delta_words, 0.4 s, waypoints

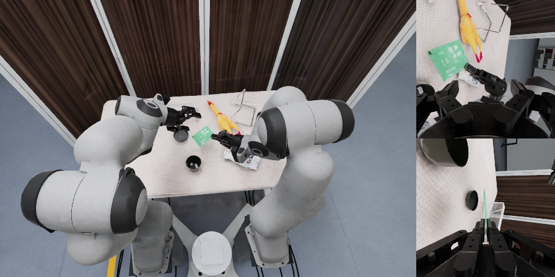R 35 976 612, -84 32 43, -29 -95 13, 4. L -62 834 596, 75 62 22, 60 -79 17, 85. Camera 1113, 0 85 53, 100 0 0

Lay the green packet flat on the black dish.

R left 108 down 48 away 61 tipnear 1 tipleft 1 close 3 L right 1 up 3 tipaway 0
